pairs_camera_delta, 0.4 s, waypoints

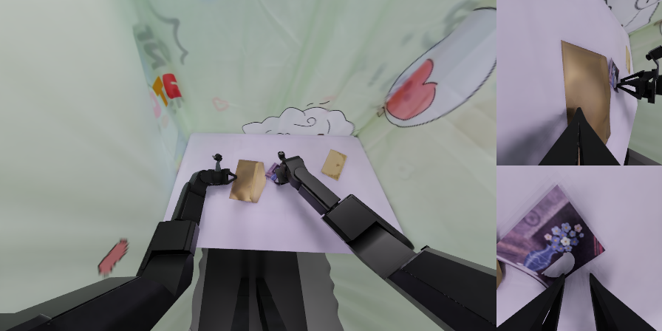R 181 68 669, 10 41 91, 96 -27 1, 37. L -64 56 671, 73 4 68, 68 -16 -72, 0. Base. Camera 629, 0 -50 -87

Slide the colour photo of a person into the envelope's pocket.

R: position x=-4 y=+4 z=-3 rotation rx=+0.0 ry=-0.8 rz=-1.4 grip=+1 | L: position x=-2 y=+2 z=+2 rotation rx=-0.4 ry=-0.5 rz=-0.2 | base forward=+0 left=-1 turn_left=+0.0
